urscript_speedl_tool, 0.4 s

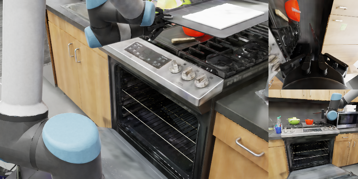R 122 366 1089, 94 -13 32, -13 -99 -2, 7. Camera 649, 0 52 85, 100 0 0

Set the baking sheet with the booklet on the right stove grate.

speedl(in_tool([-0.015, -0.009, 0.011, 0.02, -0.11, 0.00]), a=5)
rq_move(255)
